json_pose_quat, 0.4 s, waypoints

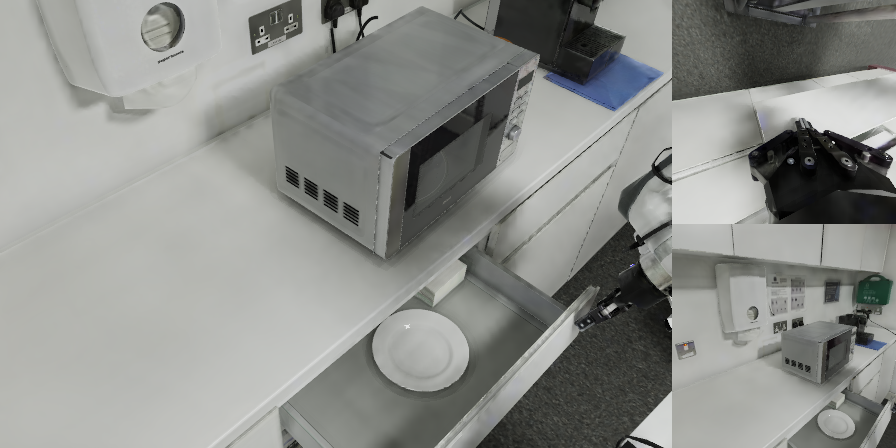R 341 -213 -107, 34 39 -85, -11 92 38, 0. Camera 93 579 848, 55 -44 -71, -62 -78 0
{"arm": {"position": [0.341, -0.213, -0.107], "rotation": [0.180, -0.018, 0.963, 0.201], "gripper": 0.000}}

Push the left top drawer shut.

{"arm": {"position": [0.457, -0.195, -0.108], "rotation": [0.281, 0.022, 0.936, 0.210]}}
